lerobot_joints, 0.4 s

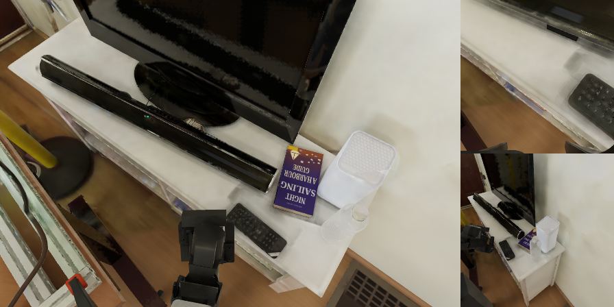R joints 26 72 20 5 -7 -8, 239 132 11, 57 41 -72, 60 -80 2, 73. Camera 145 20 777, 38 25 -89, 58 -81 2
{"j1.pos": 26.1, "j2.pos": 71.6, "j3.pos": 20.1, "j4.pos": 5.2, "j5.pos": -6.7, "j6.pos": -8.4, "grip.pos": 98}

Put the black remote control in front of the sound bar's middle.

{"j1.pos": 8.5, "j2.pos": 74.3, "j3.pos": 41.5, "j4.pos": -33.7, "j5.pos": -29.1, "j6.pos": -47.6, "grip.pos": 98}
